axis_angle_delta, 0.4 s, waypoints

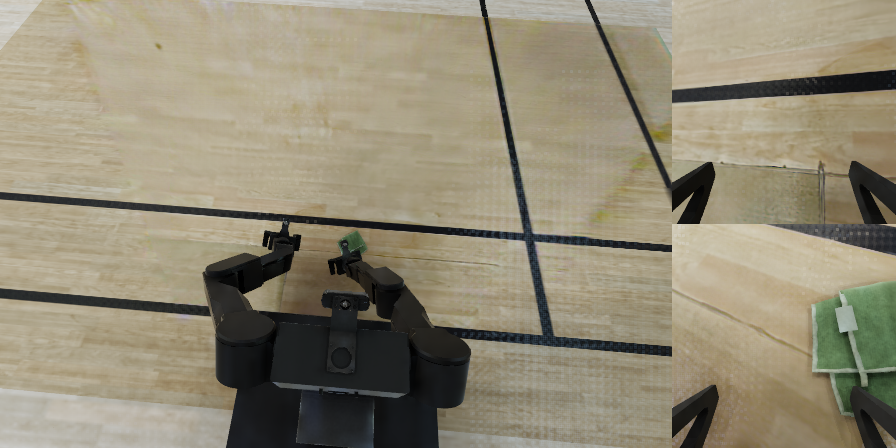R 503 29 28, 55 41 -73, 47 -87 -15, 99. L 536 277 140, 72 25 -65, 9 -96 -27, 99. Camera -117 9 1459, 48 3 -88, 9 -100 1

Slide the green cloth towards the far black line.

right position: -0.1 0.7 0.1; rotation: 0.04 0.00 1.00 1.1; gripper: 9.9
left position: 0.0 0.0 0.0; gripper: 9.9
